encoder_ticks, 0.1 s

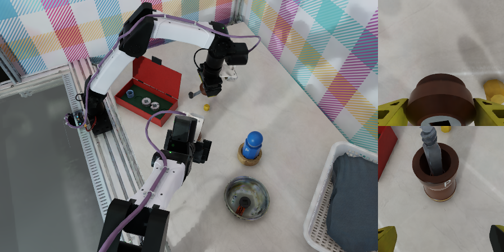R joints 52 82 44 -7 -1 4, 236 -7 106, 43 55 -72, 76 -65 -4, 78. L joints -17 129 110 -75 -7 -9, 405 205 58, -5 14 -99, -14 -98 -14, 52. Camera 46 -413 865, 23 50 -83, 91 -42 0
2638,2984,2545,1964,2039,2094,78,1855,3519,3294,1194,1967,1945,52

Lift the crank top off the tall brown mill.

2649,3020,2583,2009,2046,2060,79,1862,3518,3283,1205,1951,2291,41
